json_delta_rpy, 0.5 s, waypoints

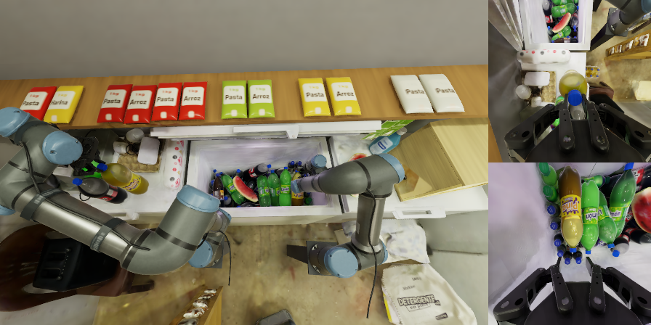R 543 -280 365, 17 0 -99, 1 100 0, 54. L 302 692 946, 0 -1 -100, -100 -9 0, 30. Camera 64 91 1627, 38 4 -92, 6 -100 -2

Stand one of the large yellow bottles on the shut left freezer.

{"right": {"position": {"x": 46.5, "y": 9.0, "z": -76.6}, "rotation": {"roll": 0.0, "pitch": 0.4, "yaw": 1.8}, "grip": 0.61}, "left": {"position": {"x": 48.9, "y": 83.1, "z": -49.8}, "rotation": {"roll": 0.5, "pitch": -0.1, "yaw": 4.0}, "grip": 0.00}}
